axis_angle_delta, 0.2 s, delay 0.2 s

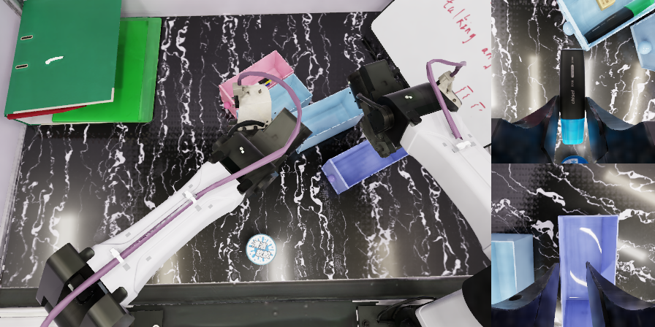R 377 -268 114, 28 -54 -80, -89 -45 0, 27. L 349 14 112, 58 5 -81, 8 -100 -1, 27. Camera 141 26 762, 27 0 -96, -2 -100 -1

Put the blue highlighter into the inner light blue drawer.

left position: 4.3 -1.5 3.3; rotation: -0.04 -0.09 -1.00 39.5; gripper: 0.0
